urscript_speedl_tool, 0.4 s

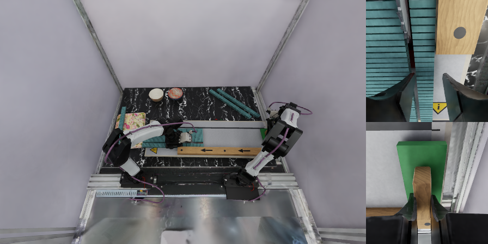R 528 887 468, 0 99 17, 100 0 -2, 20. L -84 899 416, 27 96 0, -1 0 -100, 42. Camera 979, -2 84 54, 100 2 0

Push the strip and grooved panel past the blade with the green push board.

speedl(in_tool([0.000, 0.000, 0.000, 0.00, 0.00, 0.00]), a=5) # right
rq_move(247) # right
speedl(in_tool([-0.006, 0.001, 0.021, 0.00, 0.00, 0.00]), a=5) # left
rq_move(151) # left
